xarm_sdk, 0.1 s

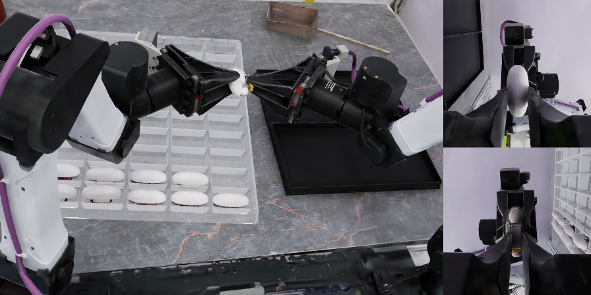R 300 -20 175, 58 81 -4, -5 -1 -100, 13. L 302 25 175, 53 -85 -3, 3 -1 100, 22. Camera -266 190 713, 61 -20 -77, -12 -98 16
right.set_servo_cartesian([300.2, -20.3, 174.6, -92.2, 2.2, -35.4])
right.set_gripper_position(122)
left.set_servo_cartesian([301.5, 25.5, 174.6, 91.6, 1.1, 32.2])
left.set_gripper_position(216)

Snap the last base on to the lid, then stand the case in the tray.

right.set_servo_cartesian([294.8, -15.8, 180.9, -91.4, 1.1, -33.7])
right.set_gripper_position(0)
left.set_servo_cartesian([296.1, 22.3, 179.9, 90.5, 0.2, 31.2])
left.set_gripper_position(0)
